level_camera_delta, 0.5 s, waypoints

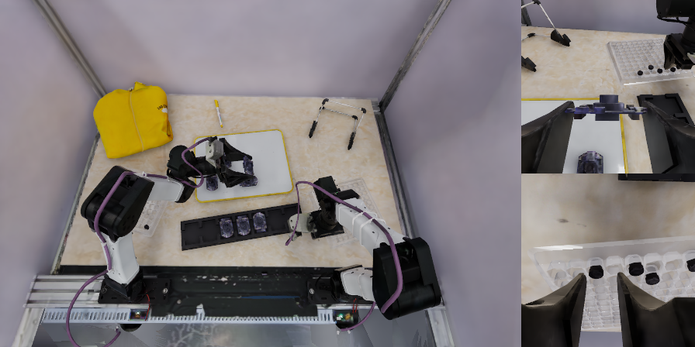R 245 902 275, -1 100 2, -21 -2 98, 30. L -23 765 424, 99 -10 10, 10 -3 -99, 64. Camera 931, 2 89 46, 100 -2 0

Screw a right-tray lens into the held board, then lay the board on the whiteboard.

R500503497498500499496 L500500500500499500459
